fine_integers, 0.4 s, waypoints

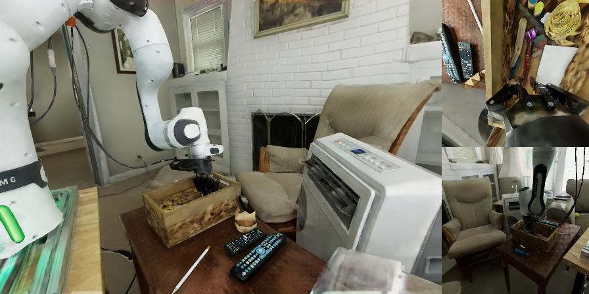R 476 121 60, 3 -17 -99, -23 96 -17, 25. Camera 177 -549 452, 46 85 -25, 87 -49 -7
47581,12069,6029,-3669,30942,-2672,2484

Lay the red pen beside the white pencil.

47804,11807,4338,-1543,31178,-2725,2420
